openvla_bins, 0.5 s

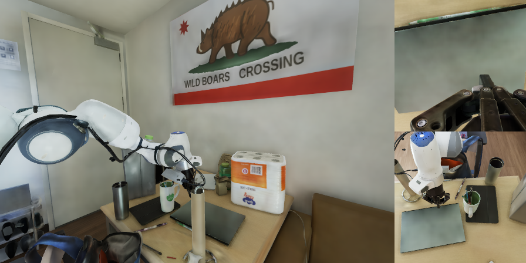R -33 332 831, 16 95 27, -71 -8 70, 0. Camera 568, -2 -99 -11

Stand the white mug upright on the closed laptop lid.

86 84 162 137 150 120 105
